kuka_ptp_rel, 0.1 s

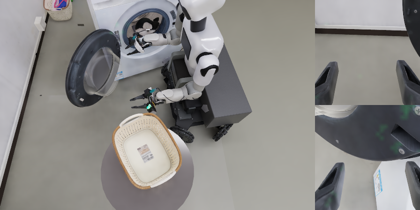R joints 1 -10 -3 -5 -3 6 32, 323 -221 473, 87 -5 -49, 6 -98 21, 41. L joints -3 2 -1 3 1 0 0, 350 171 516, 100 -2 -5, -2 -100 -4, 41. Camera 360 616 1438, -13 -40 -91, -97 23 4

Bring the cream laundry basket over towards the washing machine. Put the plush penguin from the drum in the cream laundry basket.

R: PTP_REL {A1 0.04, A2 0.41, A3 1.01, A4 -0.17, A5 -5.50, A6 -3.56, A7 4.05}
